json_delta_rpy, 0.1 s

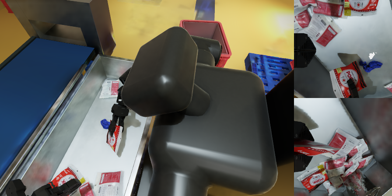R 306 -84 157, 3 78 -62, 68 44 59, 24. L 346 185 270, -24 -51 -83, -38 -73 56, 0. Camera 50 188 995, 14 -55 -82, -97 -25 0

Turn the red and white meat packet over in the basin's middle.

{"right": {"position": {"x": -0.7, "y": 1.0, "z": -1.5}, "rotation": {"roll": -0.8, "pitch": -7.5, "yaw": 5.8}, "grip": 0.00}, "left": {"position": {"x": -0.7, "y": -0.2, "z": 0.6}, "rotation": {"roll": -0.1, "pitch": 0.0, "yaw": 0.0}}}
